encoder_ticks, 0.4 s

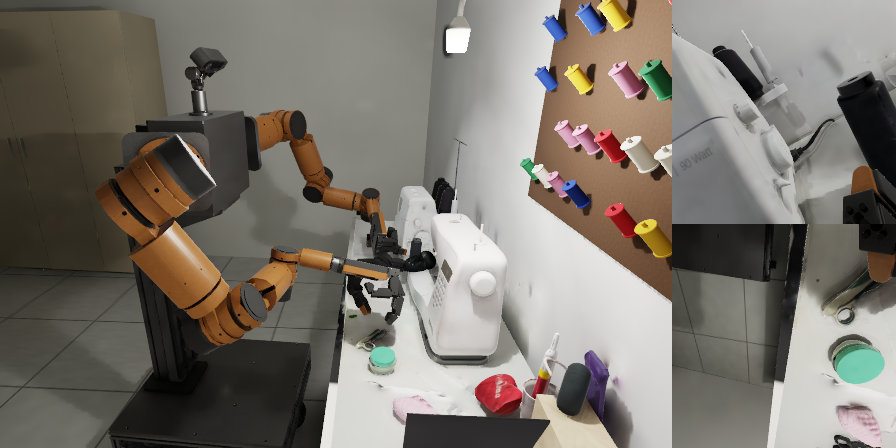R joints 124 -91 20 72 -48 -87 -109, 469 -232 87, -4 -27 -96, -84 53 -11, 52, tips -96 -74 149, -104 -126 153, -81 -145 152, -37 -90 42, -19 -109 35. L joints -98 -72 -99 73 -88 -69 -5, 579 239 65, 93 17 -31, 23 -96 16, 85, tips -95 67 155, -128 155 153, -104 175 150, -37 91 42, -19 109 34. Camera 456 -1215 715, -10 93 -34, 99 10 0
3464,1012,2270,2866,1503,1060,805,52,-96,-74,149,-104,-126,153,-81,-145,152,-37,-90,42,-19,-109,35,933,1227,922,2873,1042,1262,1994,85,-95,67,155,-128,155,153,-104,175,150,-37,91,42,-19,109,34

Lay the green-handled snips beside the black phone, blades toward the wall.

3464,1012,2270,2866,1503,1060,805,52,-97,-74,149,-104,-126,153,-81,-145,152,-38,-91,42,-19,-109,35,967,1228,922,2948,1050,1269,1948,65,-95,71,152,-114,139,154,-90,158,152,-37,91,43,-19,109,34
